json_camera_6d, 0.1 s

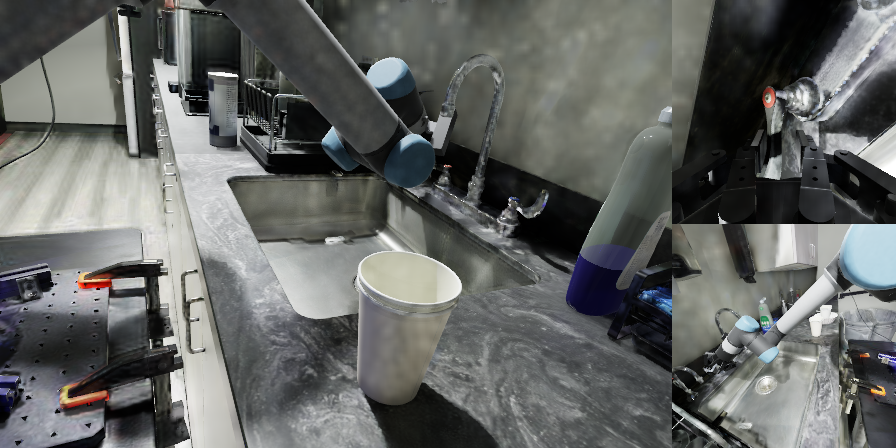R 204 -129 937, 40 40 82, -36 90 -26, 28. Camera 290, 11 -91 -40
{"arm": {"position": [0.204, -0.129, 0.937], "rotation": [0.842, 0.190, -0.505, -0.356, 0.898, -0.257], "gripper": 0.028}}

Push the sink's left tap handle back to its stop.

{"arm": {"position": [0.205, -0.137, 0.940], "rotation": [0.838, 0.194, -0.510, -0.363, 0.896, -0.255], "gripper": 0.028}}
